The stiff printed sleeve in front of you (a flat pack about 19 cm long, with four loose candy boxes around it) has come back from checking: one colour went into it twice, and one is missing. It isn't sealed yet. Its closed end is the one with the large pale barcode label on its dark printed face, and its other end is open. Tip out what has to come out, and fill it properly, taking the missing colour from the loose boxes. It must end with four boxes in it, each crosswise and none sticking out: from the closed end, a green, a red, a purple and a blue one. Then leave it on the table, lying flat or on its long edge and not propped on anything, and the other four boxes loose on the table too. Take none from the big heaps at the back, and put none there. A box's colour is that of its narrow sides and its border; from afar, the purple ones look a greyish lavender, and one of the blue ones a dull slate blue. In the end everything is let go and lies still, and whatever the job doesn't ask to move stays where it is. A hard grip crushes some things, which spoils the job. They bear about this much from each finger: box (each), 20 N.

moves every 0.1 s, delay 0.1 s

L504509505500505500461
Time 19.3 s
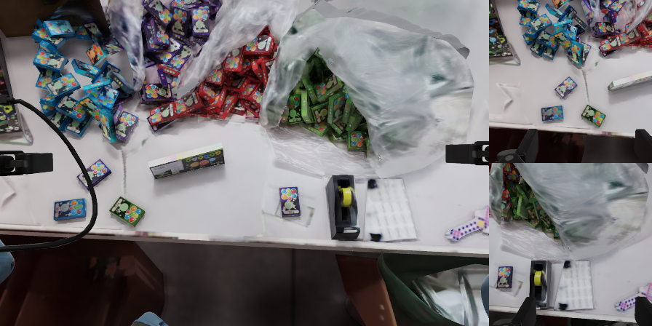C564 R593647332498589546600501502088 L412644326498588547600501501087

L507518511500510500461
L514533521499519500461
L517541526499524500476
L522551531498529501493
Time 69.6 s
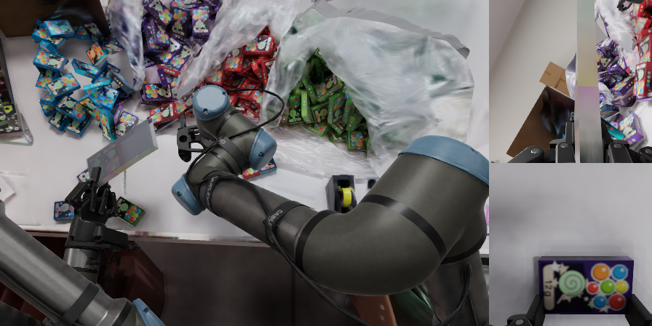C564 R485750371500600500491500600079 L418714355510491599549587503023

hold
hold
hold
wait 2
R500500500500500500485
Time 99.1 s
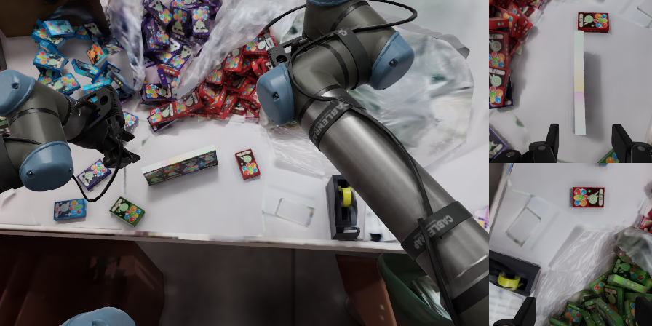C564 R534683378500600500466500594088 L439702361541590515534500406052

hold
hold
hold
hold
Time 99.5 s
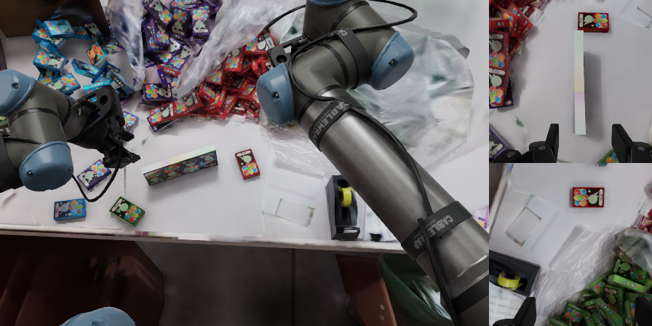C564 R534683378500600500466500594088 L439702361541590515534500406052

hold
hold
hold
hold
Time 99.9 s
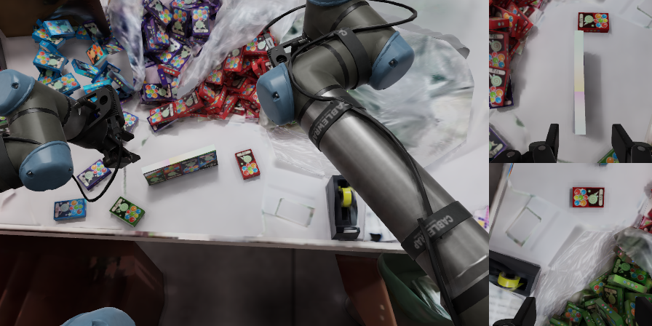C564 R534683378500600500466500594088 L439702361541590515534500406052

done
